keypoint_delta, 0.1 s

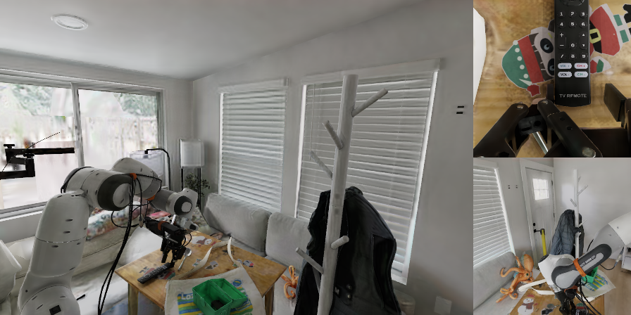R -298 650 989, -25 90 -35, -81 0 59, 56. Camera 668, 0 15 99, 100 -3 0

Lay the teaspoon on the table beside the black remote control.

R500467497508508521514505504
